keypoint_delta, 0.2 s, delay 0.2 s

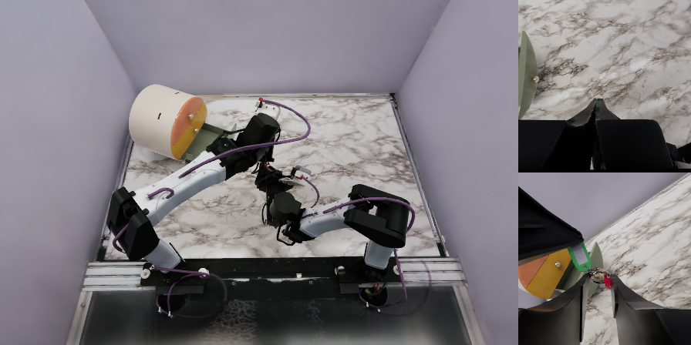R 29 764 459, 0 -4 100, 79 61 3, 30. L 25 705 491, 31 58 75, 94 -9 -32, 2. Camera 954, 0 87 50, 100 0 0

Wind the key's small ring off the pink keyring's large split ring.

R509499496491510499474494502 L481509498524479499535483499
